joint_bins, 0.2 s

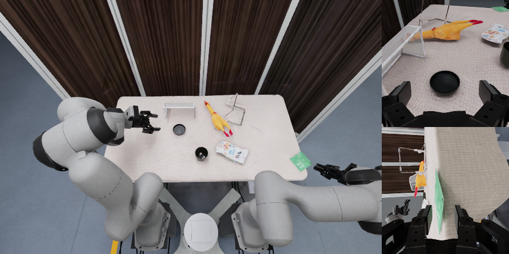R joints -91 68 16 -77 32 80 -104, 266 -686 10, 52 83 -21, -11 -18 -98, 30. L joints 57 18 -35 -136 -62 118 100, 483 247 149, 23 -86 -46, -97 -26 1, 85. Camera -126 37 1099, 52 2 -85, 1 -100 -1

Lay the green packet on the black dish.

128 128 128 128 128 128 128 89 128 128 128 128 128 128 128 255
